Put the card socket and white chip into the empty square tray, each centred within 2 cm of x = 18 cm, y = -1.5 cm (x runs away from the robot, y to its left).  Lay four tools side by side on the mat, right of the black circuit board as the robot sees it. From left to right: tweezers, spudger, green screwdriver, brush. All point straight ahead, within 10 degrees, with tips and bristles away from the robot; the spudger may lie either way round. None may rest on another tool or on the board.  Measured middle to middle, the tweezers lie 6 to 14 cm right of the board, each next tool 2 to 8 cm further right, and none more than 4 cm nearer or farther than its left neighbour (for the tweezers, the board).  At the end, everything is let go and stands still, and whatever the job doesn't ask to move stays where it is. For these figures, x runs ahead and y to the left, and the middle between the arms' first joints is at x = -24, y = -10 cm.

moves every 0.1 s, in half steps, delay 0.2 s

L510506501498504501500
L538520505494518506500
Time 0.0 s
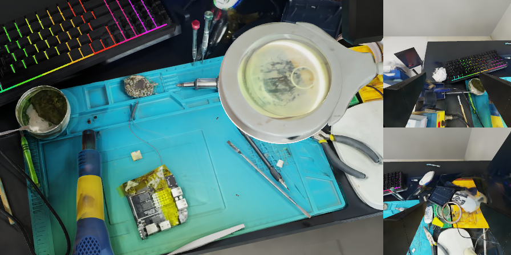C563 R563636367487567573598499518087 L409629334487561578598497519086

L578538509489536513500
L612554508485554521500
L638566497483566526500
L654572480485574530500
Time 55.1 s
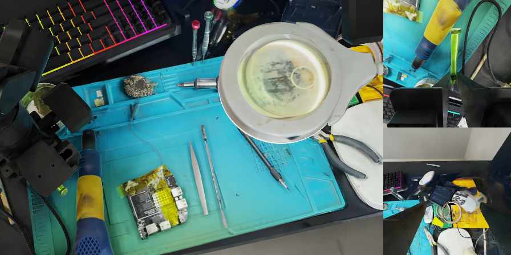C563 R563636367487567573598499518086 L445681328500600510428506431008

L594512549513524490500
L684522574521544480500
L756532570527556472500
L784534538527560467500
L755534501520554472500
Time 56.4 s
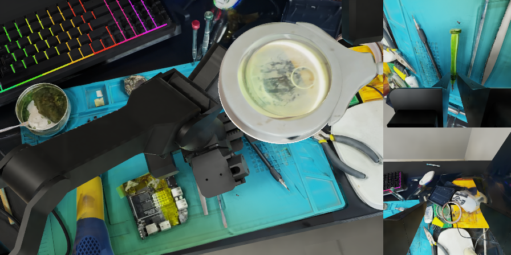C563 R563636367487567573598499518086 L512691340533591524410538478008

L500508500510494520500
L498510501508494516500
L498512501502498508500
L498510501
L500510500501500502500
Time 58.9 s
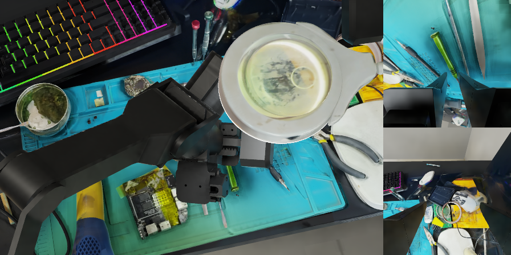C563 R563636367487567573598499518086 L512692339532590528406529517018

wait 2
L485498502500496500500
L447490508500488504500
L393482515502476511500
L345474513505468516500
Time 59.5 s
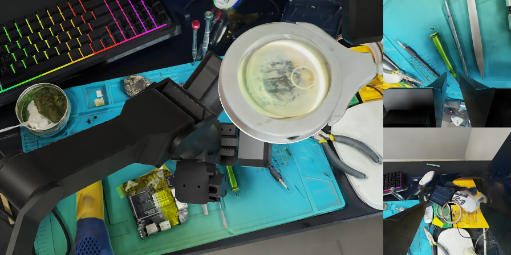C563 R563636367487567573598499518086 L509691339531591528405529514018

L312474501504460519500
L295478480503456521500
L289486459504454523500
L299494441502454522500
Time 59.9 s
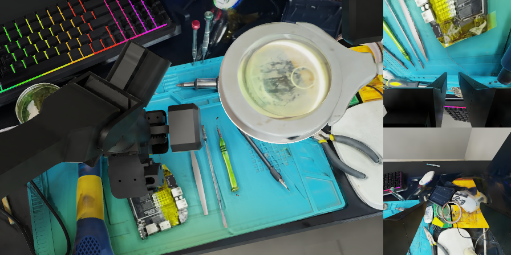C563 R563636367487567573598499518086 L473685339512592536402516490018

L326502427499458522500
L358504426500464519500
L397508436499474514500
L439506460500484507500
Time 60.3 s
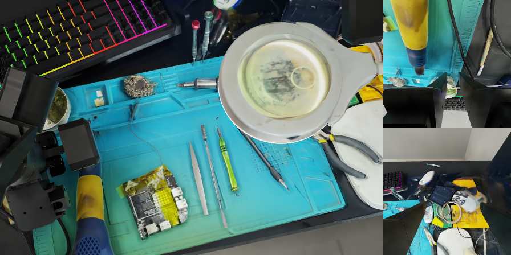C563 R563636367487567573598499518086 L438684326487592537407502462018

L476502484499492503500
L495500496
hold
hold
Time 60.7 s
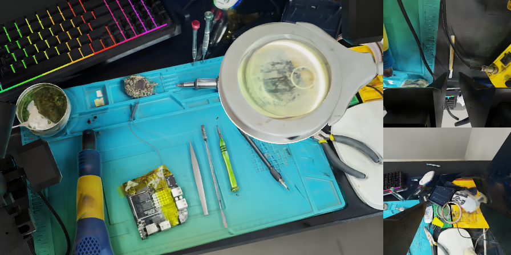C563 R563636367487567573598499518086 L431684321481592535411499455018

hold
L499508505496502505500
L500518507491504508500
L498522508488504507500
L498524508488502507500
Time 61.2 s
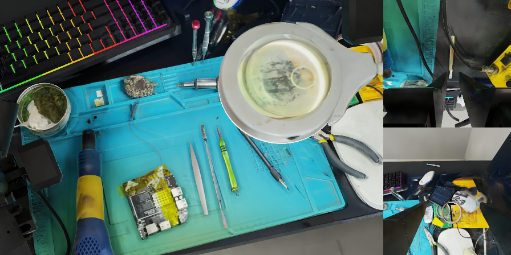C563 R563636367487567573598499518086 L430686321480592534410497456018

L498522508490502506500
L497524507490502506500
L498522508493502504500
L497522507493502504500
